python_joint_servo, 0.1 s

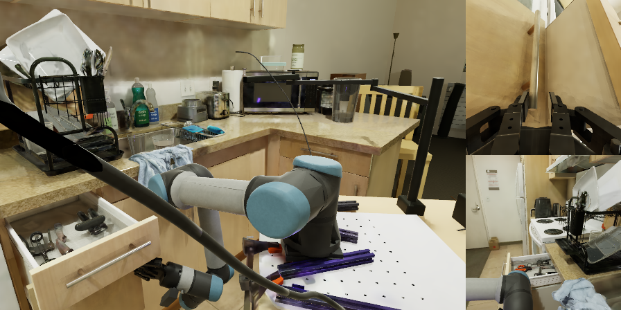R joints -217 12 88 -318 -48 -90, 523 -15 -213, 87 19 45, -49 37 79, 26. Camera 150 680 370, 8 -95 -31, -100 -9 0
arm.servo_j([-3.779, 0.217, 1.529, -5.549, -0.835, -1.574])
arm.gripper.move(0.026)

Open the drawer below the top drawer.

arm.servo_j([-3.782, 0.242, 1.596, -5.639, -0.831, -1.571])
